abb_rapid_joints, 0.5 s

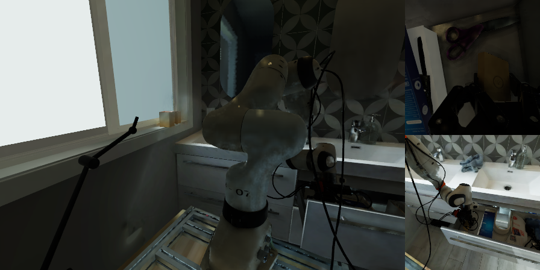R joints -1 51 -20 -116 11 150 -25, 448 -235 -238, -28 -11 -95, 1 99 -11, 51. Camera -429 -132 324, 83 52 -23, 53 -85 -1
MoveAbsJ [-0.9,50.8,-20.2,-115.6,11.1,150.3,-24.6], vmax, fine, tool0;
g_MoveTo 50.9;

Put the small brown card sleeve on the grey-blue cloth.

MoveAbsJ [-1.0,50.3,-20.1,-116.2,11.7,150.3,-25.1], vmax, fine, tool0;
